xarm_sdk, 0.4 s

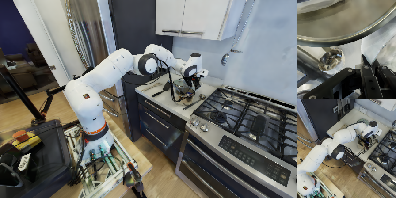R 872 -90 101, 38 -2 -92, 52 83 20, 7. Camera -38 -511 634, 51 63 -58, 77 -64 -2
arm.set_servo_cartesian([872.3, -90.3, 100.7, 168.0, 19.1, 144.1])
arm.set_gripper_position(67)

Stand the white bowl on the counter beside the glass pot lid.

arm.set_servo_cartesian([887.6, -91.8, 111.3, 167.2, 21.3, 142.1])
arm.set_gripper_position(3)
